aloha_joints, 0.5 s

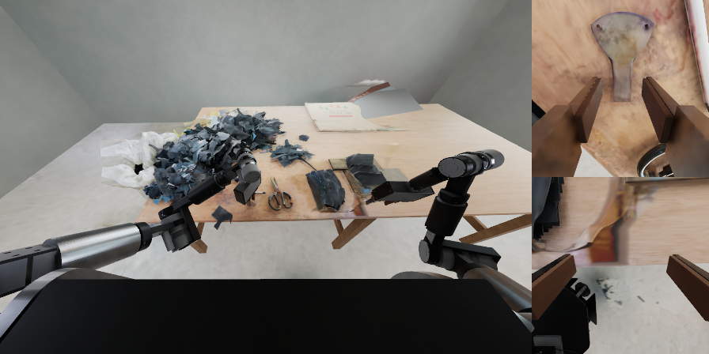R joints 133 -64 -86 -115 37 141 15, 479 -478 102, 24 1 -97, -2 -100 -2, 74. L joints -128 -107 150 -85 -27 116 -132, 536 78 25, 0 0 -100, 88 -48 0, 32. Torso joints 508. Base. Camera 135 1 656, 67 0 -75, 0 -100 0
[-2.237, -1.875, 2.613, -1.476, -0.477, 2.028, -2.311, 0.43, 2.316, -1.110, -1.509, -1.999, 0.640, 2.470, 0.255, 1.00, 0.508, 0.000, 0.000, 0.000]

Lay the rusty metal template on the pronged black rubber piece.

[-2.243, -1.861, 2.634, -1.473, -0.498, 2.006, -2.326, 0.44, 2.316, -1.110, -1.509, -1.999, 0.640, 2.470, 0.255, 1.00, 0.508, 0.000, 0.000, 0.000]
